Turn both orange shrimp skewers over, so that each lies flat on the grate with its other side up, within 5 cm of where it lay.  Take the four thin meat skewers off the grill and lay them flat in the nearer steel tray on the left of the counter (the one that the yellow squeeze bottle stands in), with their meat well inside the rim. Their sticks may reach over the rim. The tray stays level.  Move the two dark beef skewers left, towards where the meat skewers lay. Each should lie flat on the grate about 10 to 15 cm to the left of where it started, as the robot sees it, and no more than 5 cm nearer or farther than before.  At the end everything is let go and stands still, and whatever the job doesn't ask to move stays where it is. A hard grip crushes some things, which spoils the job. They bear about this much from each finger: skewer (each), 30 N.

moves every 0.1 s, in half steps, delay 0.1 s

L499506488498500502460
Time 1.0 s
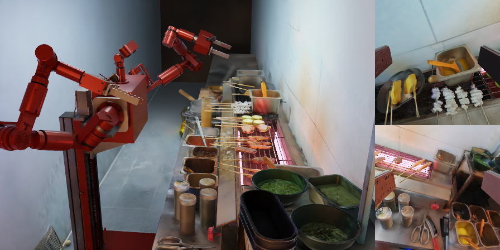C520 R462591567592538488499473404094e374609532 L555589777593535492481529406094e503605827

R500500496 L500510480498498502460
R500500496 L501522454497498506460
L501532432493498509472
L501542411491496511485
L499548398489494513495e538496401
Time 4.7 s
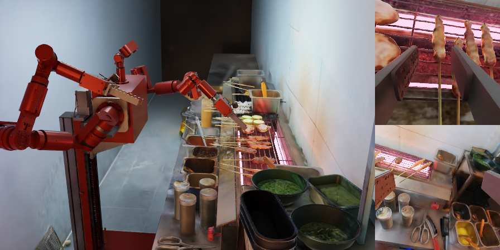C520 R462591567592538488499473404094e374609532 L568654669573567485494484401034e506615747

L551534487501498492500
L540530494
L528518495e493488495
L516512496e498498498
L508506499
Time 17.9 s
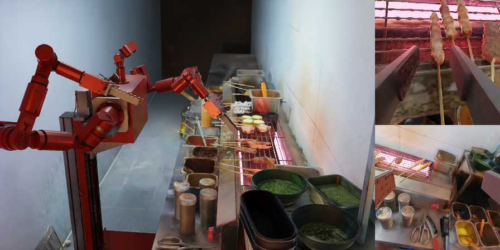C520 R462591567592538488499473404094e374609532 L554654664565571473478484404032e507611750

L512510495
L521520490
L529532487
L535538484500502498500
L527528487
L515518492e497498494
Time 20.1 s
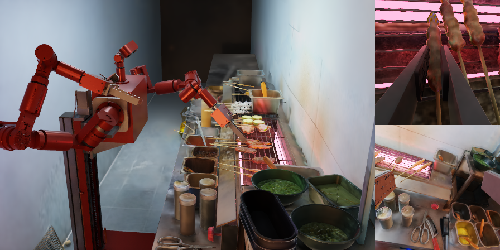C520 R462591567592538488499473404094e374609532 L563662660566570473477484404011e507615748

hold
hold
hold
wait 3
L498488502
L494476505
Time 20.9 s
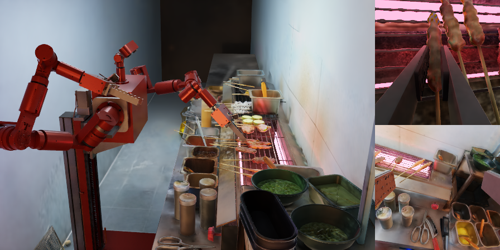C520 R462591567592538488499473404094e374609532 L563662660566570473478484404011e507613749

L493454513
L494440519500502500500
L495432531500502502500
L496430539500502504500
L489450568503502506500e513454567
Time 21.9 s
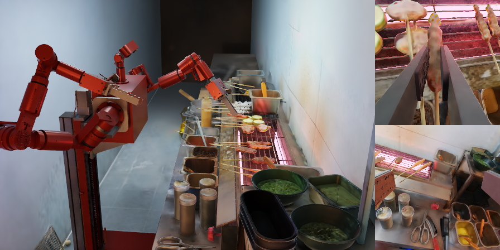C520 R462591567592538488499473404094e374609532 L554643696556578472473485405011e512601782

L481488625501504508500
L481492625503504510500
L481492627501502510500
L483494624501502508500
L483498624501502510500
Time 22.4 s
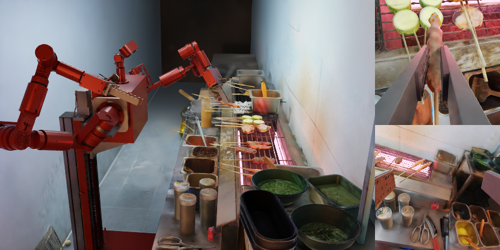C520 R462591567592538488499473404094e374609532 L548640730548583471471484406011e510605811

L485500624499500510500e472540594
L485502626499500508500e465546590
L487506626501500508500
L487508628499500510500
L487508628499500510500
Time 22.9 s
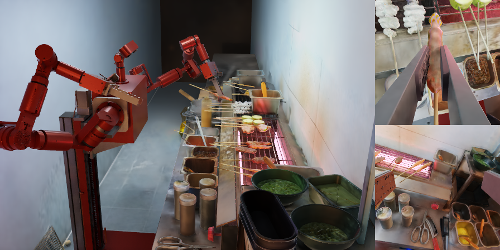C520 R462591567592538488499473404094e374609532 L544641763539587471470482406011e500614835

L487506628499500508500
L487506626499498508500
L485512624499498508500
L483516624499500508500
L478542611496500502500
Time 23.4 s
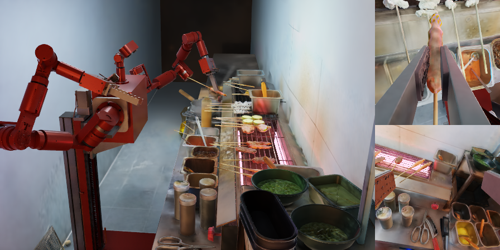C520 R462591567592538488499473404094e374609532 L540644797532590470471479407011e482624853

L475566601496500498500
L470592578497502492500
L467608550497502488500
L466618538495500487500
L469620527494502485500
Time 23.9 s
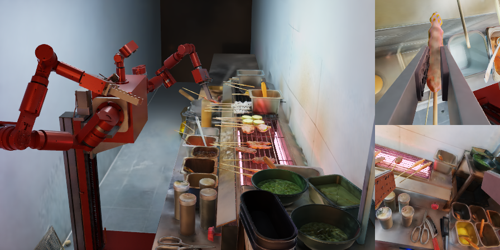C520 R462591567592538488499473404094e374609532 L533668814539585465466478409011e456636864

L491624509497500486500
L513622495499500486500
L521616488501500486500
L520616484502500486500
L509604487503502488500
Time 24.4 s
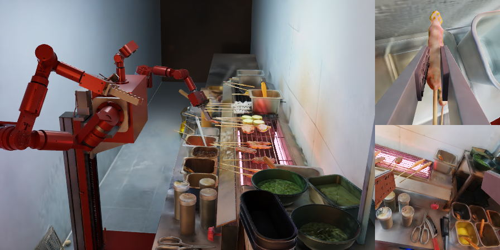C520 R462591567592538488499473404094e374609532 L535700812550578463462481409011e435633867

L499594494501502488500
L496570500501500494500
L496548502
L500530500
L502522500
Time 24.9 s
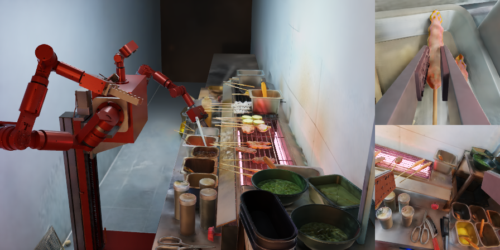C520 R462591567592538488499473404094e374609532 L535717811554576463461483409011e437632867

L500512500
hold
hold
hold
L502500502500500498522
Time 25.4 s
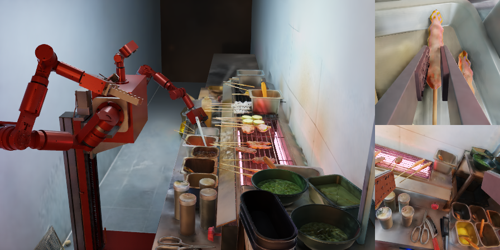C520 R462591567592538488499473404094e374609532 L535718811554576463461484409011e438633867

L500498500500500498522
L500500500500500500509
hold
hold
hold
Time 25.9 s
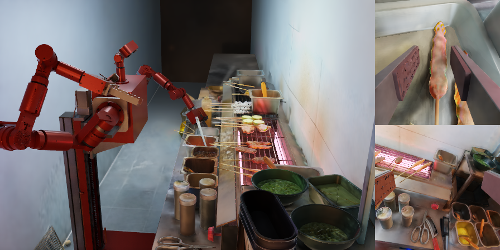C520 R462591567592538488499473404094e374609532 L535718811554575463461484409033e437632867

hold
L494488505
L489474507
L481448512
L474424519498498504500
L477400514496494519500
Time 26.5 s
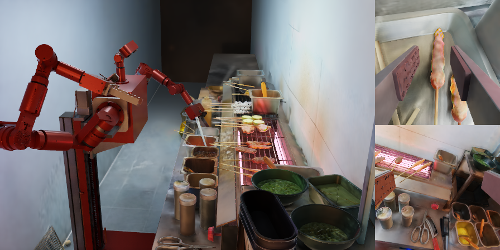C520 R462591567592538488499473404094e374609532 L531708814553576463461483409033e435631867

L483386510495490529500
L496374502495490529500
L502372498497492528500
L515370488500498520500
L524370483501502514500
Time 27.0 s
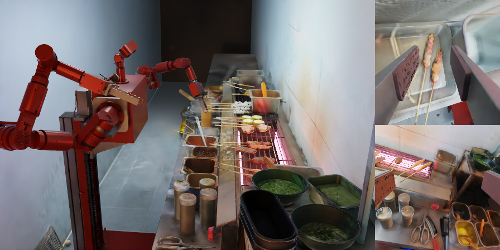C520 R462591567592538488499473404094e374609532 L529676815534587465475473407033e449636865

L533374474503504508500
L536382464507506505500
L538394440506506499500
L535410414506506495500
L527442393503502494500
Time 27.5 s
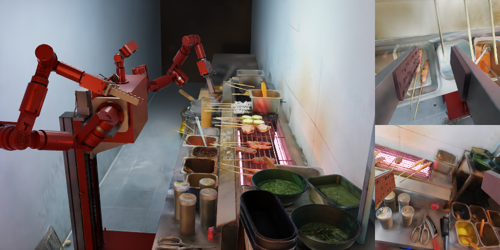C520 R462591567592538488499473404094e374609532 L539646803530590468473475407033e483631853

L519470379503502492500
L517484376501502492500
L515490374501500490500
L513492372501500490500e562478425
L514492370501500490500e561476415
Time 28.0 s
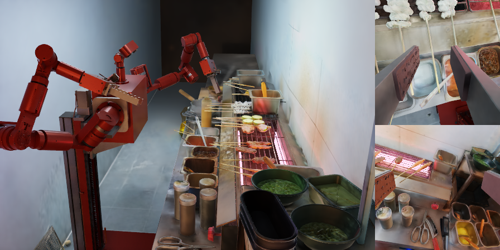C520 R462591567592538488499473404094e374609532 L543641769538587469473479406033e500622836

L512492370501500490500
L510492370501500492500
L504496371499500492500
L498496369497500490500
L492498370495498490500
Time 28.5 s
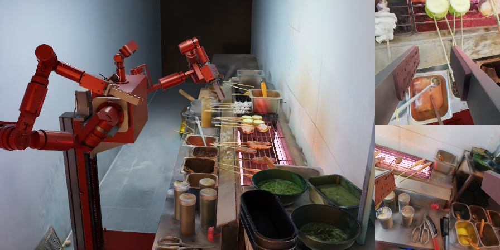C520 R462591567592538488499473404094e374609532 L545640735545584469472480406033e512615812

L488500373495498490500
L480504371493498491500
L476506372491496491500
L471506374489496491500
L467508375489496491500e497500392
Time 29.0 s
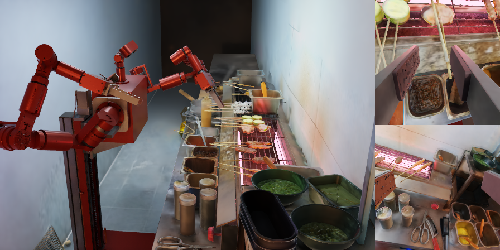C520 R462591567592538488499473404094e374609532 L540641701553577464475474407033e515610786

L465510375489496491500e488500391
L463510375489496491500
L473522382489496491500
L488532391489496491500
L511550418495498494500
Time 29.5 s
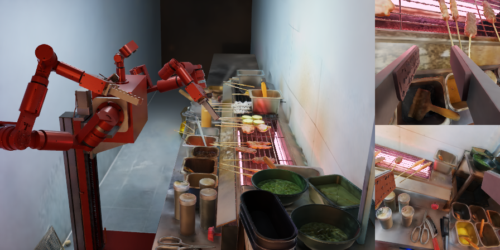C520 R462591567592538488499473404094e374609532 L534645669562568459477466409033e512611762

L528564443e493520471
L527550467e497510490
L518530484
L509514493
L502504498
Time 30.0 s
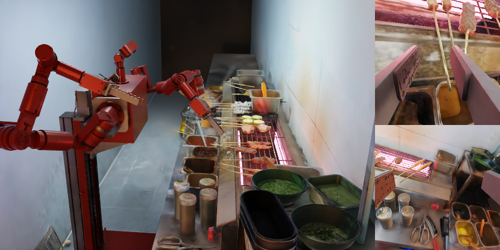C520 R462591567592538488499473404094e374609532 L539656660562567460477466409033e510615755

hold
hold
L508508495
L517518488498502500500
L526530483
L534536478
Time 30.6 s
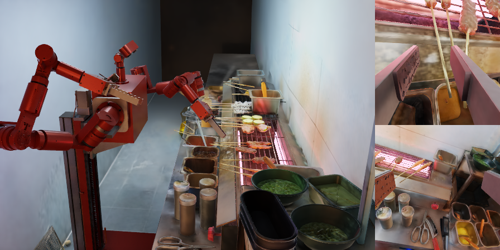C520 R462591567592538488499473404094e374609532 L542660658562567458476465409033e511616755

L530528495504506500500e503500508
L520518514508510497500e509488525
L514506539513514495500
L510498555517518494500
L510496557517518494500
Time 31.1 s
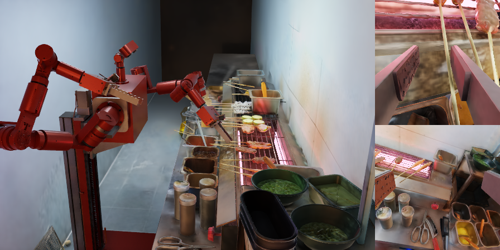C520 R462591567592538488499473404094e374609532 L548664664559569458465475410033e513616761

L508496555517518494500
L503486530510510495500
L501474506504504498500
L511468489
L524464477
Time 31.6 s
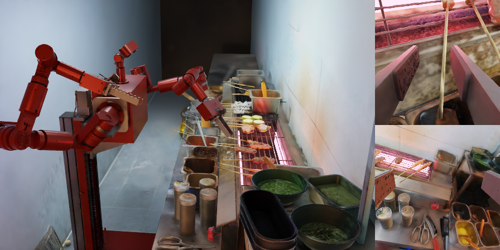C520 R462591567592538488499473404094e374609532 L550660670558570459456485411033e514613767

L545476469
L561488465
L565492465
L565494465
L547496473
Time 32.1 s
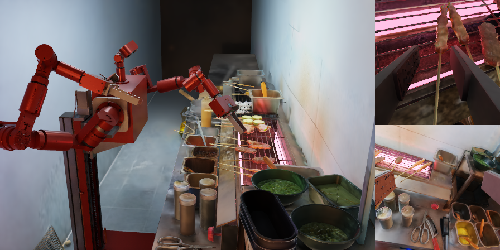C520 R462591567592538488499473404094e374609532 L565654661558570459456484412033e511611759

L532496482
L513498493e493492491
Le498490500
hold
hold
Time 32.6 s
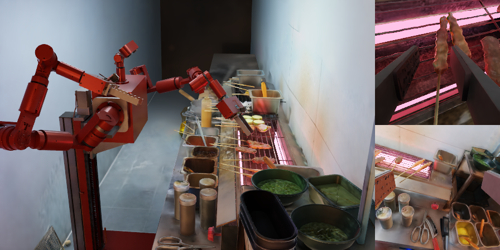C520 R462591567592538488499473404094e374609532 L569655658558571459456484411033e509612755

hold
L499512492500508500500
L496524484500514500500
L510532481498510500500
L524538477
L518528482
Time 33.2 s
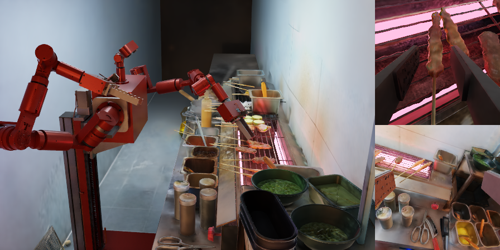C520 R462591567592538488499473404094e374609532 L571660654555570454450483415033e510615754

L509516489
L506510495
hold
Le498490498
Le498490500
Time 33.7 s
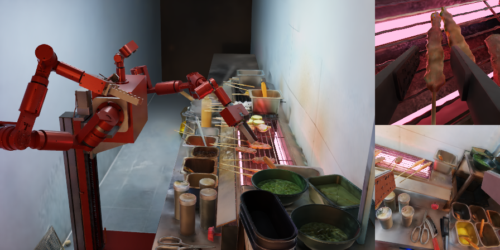C520 R462591567592538488499473404094e374609532 L573662653555570454450484415033e509617751

hold
hold
hold
L498504500500500502495
L498508500500500502495
L500506500500500500490
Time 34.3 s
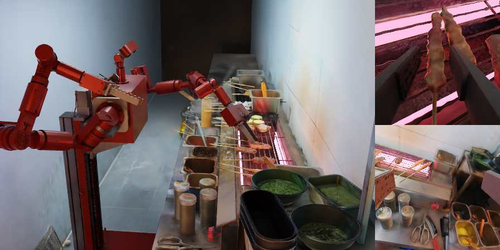C520 R462591567592538488499473404094e374609532 L573662653555570454450484415029e509616751

L498502502500500500490
L498504502500500502490
L498502500500500502490
L498502498500500500491
L498502498500500500493
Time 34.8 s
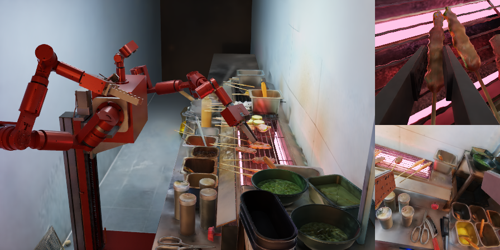C520 R462591567592538488499473404094e374609532 L573662653555570454450484415012e509616752

L498502500500500500494
L498502500500500500495
L498502500500500502495
L498500500500500502505
hold
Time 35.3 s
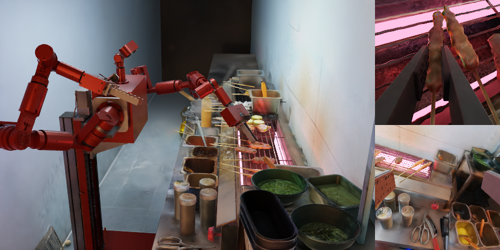C520 R462591567592538488499473404094e374609532 L573662653555570454450484415012e509616752

hold
hold
hold
L498488502
L495476507
L492458519
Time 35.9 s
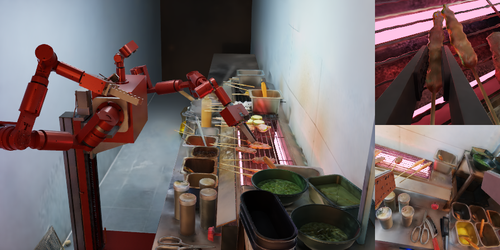C520 R462591567592538488499473404094e374609532 L572662654554571455450484415012e509614753

L491444529
L492438539500496500500
L491440545500496502500
L483448566502496504500
L475456585503494506500
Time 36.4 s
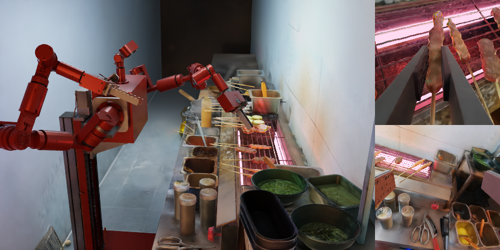C520 R462591567592538488499473404094e374609532 L568647666554572457452484414012e511606764

L469470604505492506500
L466480616505490508500e507470600
L467484620503490508500
L465486622503490508500
L465488622505492508500
